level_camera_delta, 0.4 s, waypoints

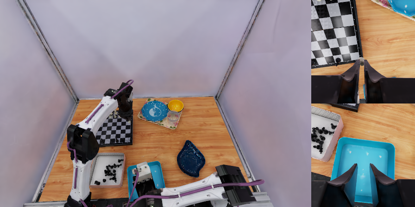R -46 736 203, -24 46 85, 95 -6 30, 24. L -152 727 537, 10 93 35, 99 -9 -3, 8. Camera 886, 1 74 67, 100 -1 0

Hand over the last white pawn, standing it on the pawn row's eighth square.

R498489499500500503499 L466527631535511502494
